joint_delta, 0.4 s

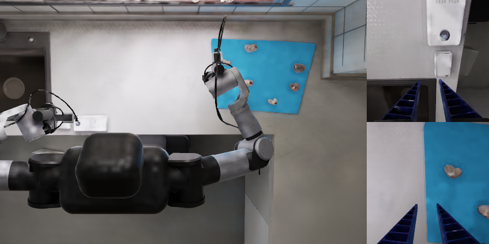R joints -15 -62 13 -111 -56 84 -65, 335 -355 66, 21 1 -98, 8 -100 1, 37. L joints -16 104 -49 -144 58 56 115, 159 336 86, 0 0 -100, -100 0 0, 36. Camera 234 -191 1417, -7 -2 -100, 0 -100 2

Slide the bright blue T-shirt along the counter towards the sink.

R501528529539530469484499 L500500500500500500500499
